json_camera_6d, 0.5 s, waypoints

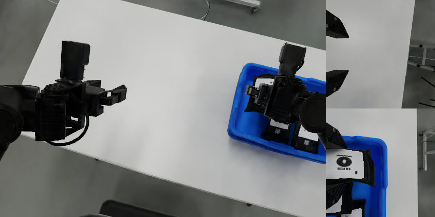R 288 -43 922, 10 -10 99, 96 25 -7, 58. L -132 -53 804, 27 -25 93, 95 20 -22, 59. Camera 1013, 0 -30 -95
{"right": {"position": [0.288, -0.043, 0.922], "rotation": [0.244, -0.962, -0.124, 0.965, 0.254, -0.070], "gripper": 0.058}, "left": {"position": [-0.132, -0.053, 0.804], "rotation": [0.133, -0.946, -0.294, 0.955, 0.202, -0.218], "gripper": 0.059}}

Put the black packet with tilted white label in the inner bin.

{"right": {"position": [0.302, -0.029, 0.979], "rotation": [0.234, -0.964, -0.124, 0.968, 0.243, -0.059], "gripper": 0.017}, "left": {"position": [-0.133, -0.053, 0.804], "rotation": [0.133, -0.947, -0.293, 0.955, 0.202, -0.218], "gripper": 0.059}}
